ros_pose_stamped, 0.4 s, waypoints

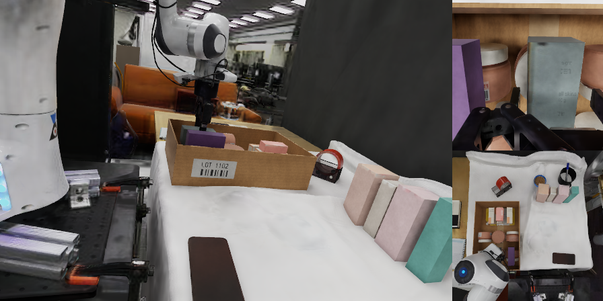R 364 373 128, -1 0 -100, -1 100 0, 78. Camera 183 -450 347, 31 90 -31, 95 -27 19
pose: {position: {x: 0.3642, y: 0.3730, z: 0.1279}, orientation: {x: 0.003, y: -1.000, z: 0.002, w: 0.003}}
gripper: {position: 0.0779}

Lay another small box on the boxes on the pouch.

pose: {position: {x: 0.3621, y: 0.3705, z: 0.1285}, orientation: {x: 0.004, y: -1.000, z: 0.003, w: -0.001}}
gripper: {position: 0.0770}
